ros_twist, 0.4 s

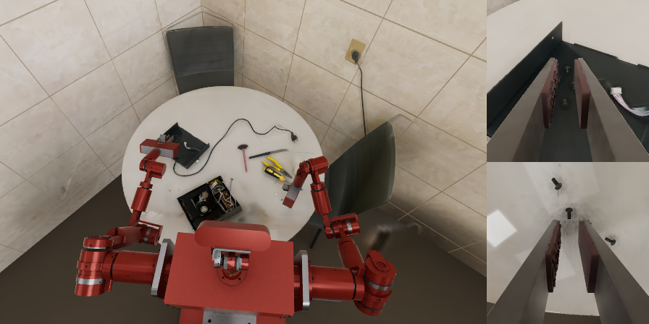R 408 -230 24, 0 0 -100, 91 -41 0, 14. L 680 385 67, 85 -8 -52, -10 -100 0, 13. Camera -119 -17 1225, 51 2 -86, 7 -100 3

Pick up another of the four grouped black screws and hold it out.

right_twist: {linear: {x: 0.003, y: 0.000, z: -0.008}, angular: {x: 0.00, y: -0.01, z: 0.02}}
right_gripper: {position: 0.015}
left_twist: {linear: {x: 0.000, y: 0.000, z: 0.000}, angular: {x: 0.00, y: 0.00, z: 0.00}}
left_gripper: {position: 0.011}
